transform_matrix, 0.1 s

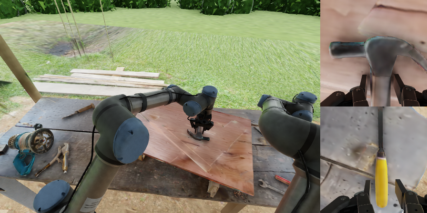R 627 -737 87, 0 0 -100, 50 -86 0, 37. L 532 -253 116, -1 0 -100, 2 100 0, 40. Camera -113 -142 844, 74 16 -65, 22 -98 0
right matrix: 0.865 0.502 0.000 0.627 0.502 -0.865 0.002 -0.737 0.001 -0.002 -1.000 0.087; gripper: 0.037
left matrix: -1.000 0.017 -0.006 0.532 0.017 1.000 0.000 -0.253 0.006 0.000 -1.000 0.116; gripper: 0.040

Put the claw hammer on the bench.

right matrix: 0.865 0.502 -0.001 0.627 0.502 -0.865 0.002 -0.737 0.000 -0.002 -1.000 0.086
left matrix: -1.000 0.017 -0.004 0.533 0.017 1.000 0.000 -0.253 0.004 0.000 -1.000 0.113; gripper: 0.000
